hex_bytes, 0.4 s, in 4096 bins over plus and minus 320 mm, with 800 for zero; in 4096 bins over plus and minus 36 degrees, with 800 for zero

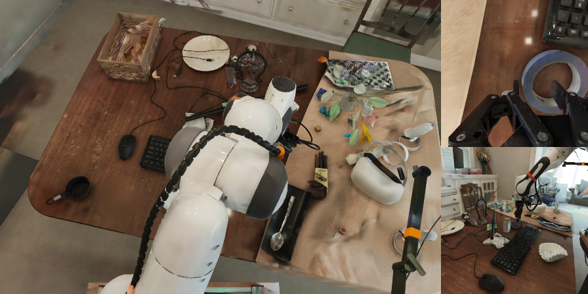R 176 1019 535, -1 100 -2, -99 -1 10, 50. Camera 1071, 0 89 45, 100 0 0

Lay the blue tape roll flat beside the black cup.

8007FE8738008008006E7
